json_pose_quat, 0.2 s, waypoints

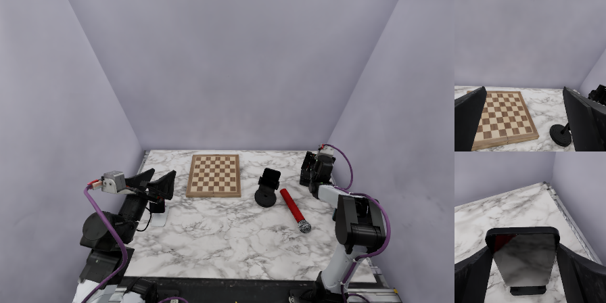R 537 -416 168, 91 -36 -20, -36 -93 2, 71. L 266 226 433, 92 -24 31, -34 -88 33, 87. Camera -87 21 884, 70 0 -71, 0 -100 -1
{"right": {"position": [0.537, -0.416, 0.168], "rotation": [0.122, 0.761, -0.137, 0.622], "gripper": 0.071}, "left": {"position": [0.266, 0.226, 0.433], "rotation": [0.245, 0.588, 0.030, 0.771], "gripper": 0.087}}

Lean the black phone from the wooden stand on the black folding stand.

{"right": {"position": [0.537, -0.419, 0.150], "rotation": [0.122, 0.765, -0.134, 0.618], "gripper": 0.056}, "left": {"rotation": [0.245, 0.587, 0.030, 0.771]}}
